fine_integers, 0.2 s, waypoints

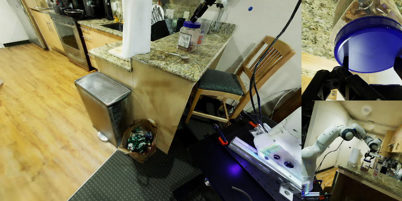R 737 -37 181, 26 43 -86, -84 55 2, 74. Camera 22 617 310, 65 -36 -67, -43 -90 7
73741,-3702,18127,-12581,23445,3659,7375

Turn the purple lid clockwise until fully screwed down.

73811,-3717,17430,-12575,23418,3466,7361
